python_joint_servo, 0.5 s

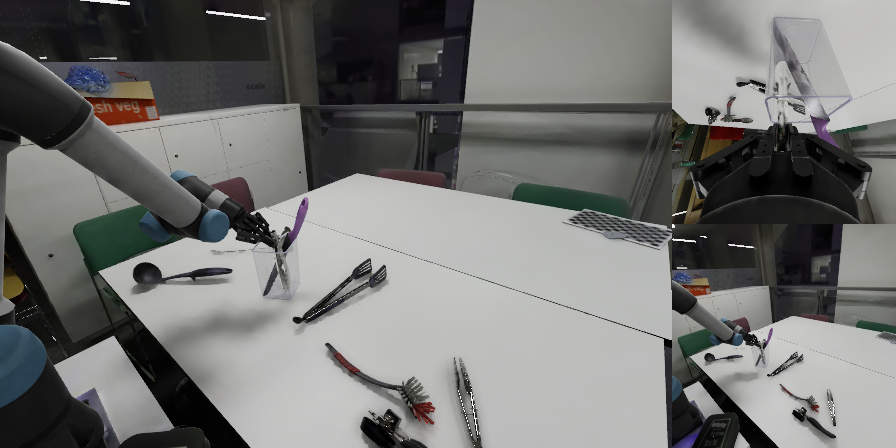R joints -164 -68 121 -167 -140 243, 547 98 194, 46 -66 -59, 84 54 4, 16. Camera 107 -584 587, 65 63 -41, 68 -73 -6
arm.servo_j([-2.865, -1.180, 2.104, -2.908, -2.441, 4.237])
arm.gripper.move(0.016)

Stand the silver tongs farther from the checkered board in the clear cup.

arm.servo_j([-2.861, -1.187, 2.103, -2.896, -2.443, 4.243])
arm.gripper.move(0.031)
